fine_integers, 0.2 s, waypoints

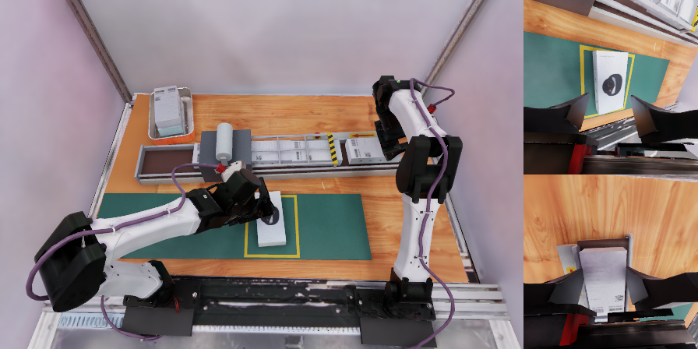R 464 -349 71, 1 -50 -87, -100 -7 3, 79. L 217 57 88, 53 -33 -78, 11 -88 46, 86. Camera -111 20 855, 50 4 -86, 5 -100 -2
46381,-34874,7107,19935,-18502,5107,7909,21749,5658,8773,26003,3301,7107,8580

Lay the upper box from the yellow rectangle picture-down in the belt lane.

46350,-34749,5901,19972,-18608,5104,6664,21748,5618,8793,25985,3299,7096,8580
